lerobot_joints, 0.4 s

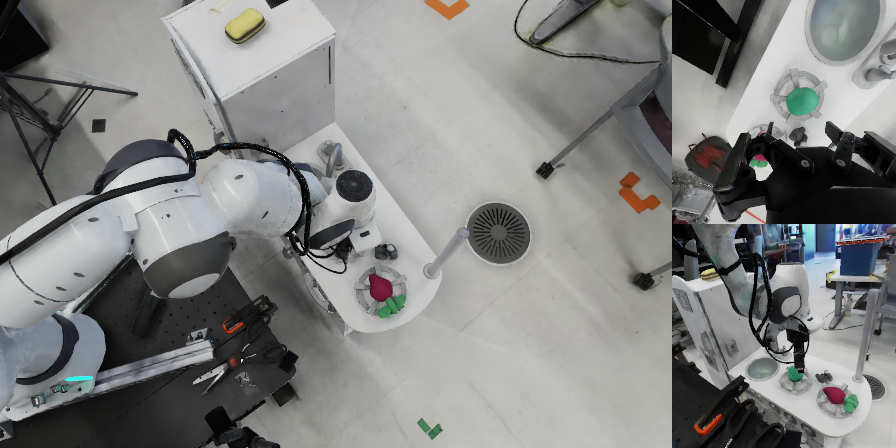R joints -7 65 1 -93 -6 160 55, 628 -56 106, 2 0 -100, 82 57 2, 87. Camera 386 -348 1366, 17 26 -95, 84 -55 0
{"j1.pos": -6.9, "j2.pos": 65.2, "j3.pos": 1.0, "j4.pos": -93.4, "j5.pos": -5.5, "j6.pos": 160.5, "j7.pos": 54.6, "grip.pos": 100}

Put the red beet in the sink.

{"j1.pos": -11.5, "j2.pos": 65.9, "j3.pos": -2.1, "j4.pos": -91.4, "j5.pos": 3.0, "j6.pos": 160.7, "j7.pos": 65.8, "grip.pos": 100}
